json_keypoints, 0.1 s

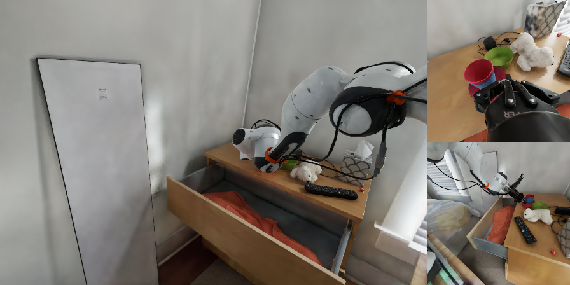R 693 -257 57, -1 -84 -55, -97 14 -20, 2. Camera 172 595 507, 71 -60 -36, -62 -78 7
{"arm": {"points": [693.9, -157.0, 122.7, 703.1, -259.0, 59.2, 682.1, -255.9, 55.0]}}

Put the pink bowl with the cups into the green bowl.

{"arm": {"points": [690.0, -161.4, 166.0, 698.6, -263.1, 102.1, 678.7, -260.3, 98.2]}}
